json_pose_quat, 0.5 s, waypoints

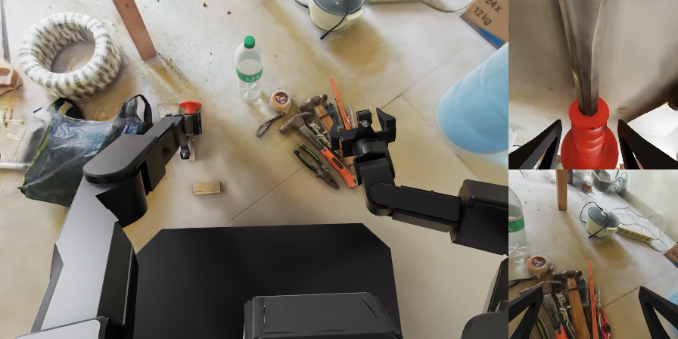R 441 -241 293, 93 -3 -37, 9 -95 31, 99. L 548 216 37, 45 -9 -89, 2 100 -9, 56. Camera 156 42 951, 24 -4 -97, -4 -100 3
{"right": {"position": [0.441, -0.241, 0.293], "rotation": [0.104, 0.819, 0.127, 0.550], "gripper": 0.099}, "left": {"position": [0.548, 0.216, 0.037], "rotation": [0.234, 0.001, 0.971, -0.045], "gripper": 0.056}}

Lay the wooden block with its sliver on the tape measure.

{"right": {"rotation": [0.101, 0.819, 0.127, 0.551]}, "left": {"position": [0.545, 0.212, 0.034], "rotation": [0.227, 0.006, 0.973, -0.044], "gripper": 0.066}}
